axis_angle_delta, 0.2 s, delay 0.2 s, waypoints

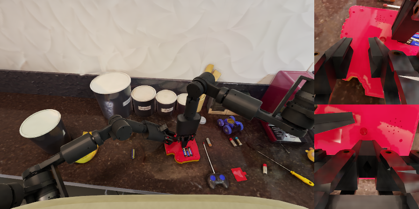R 528 -132 56, 0 0 -100, 14 -99 1, 0. L 575 -88 47, 24 -73 -64, -95 -31 0, 22. Base. Camera 115 1 710, 73 0 -68, 0 -100 0

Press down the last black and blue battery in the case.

right position: -0.4 -0.2 -0.4; rotation: -0.50 -0.86 -0.08 0.1
left position: 0.0 0.1 0.2; rotation: 0.98 0.13 -0.17 1.3; gripper: 2.1
base: 0.0 0.0 -0.1
